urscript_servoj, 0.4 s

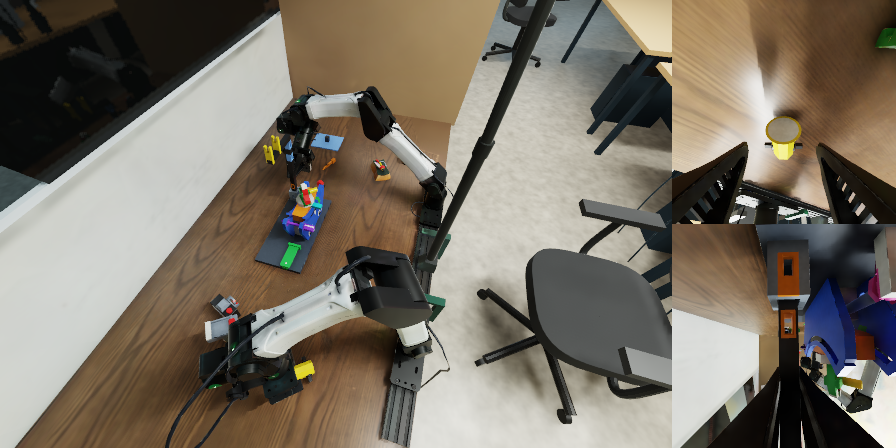R joints -4 144 128 -82 -61 81, 476 -135 126, -1 87 -49, -100 -1 0, 16. L joints 31 107 75 -65 1 -8, 264 408 64, -10 -8 -99, 64 -77 0, 69. Camera 117 508 782, 19 -59 -79, -95 -31 0
servoj([-0.0744, 2.5048, 2.2406, -1.4258, -1.0674, 1.4203]) # right
rq_move(212) # right
servoj([0.5403, 1.8667, 1.3091, -1.1397, 0.0253, -0.1437]) # left
rq_move(72) # left

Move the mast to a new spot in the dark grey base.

servoj([-0.0746, 2.4997, 2.1967, -1.3870, -1.0669, 1.4197]) # right
rq_move(228) # right
rq_move(69) # left
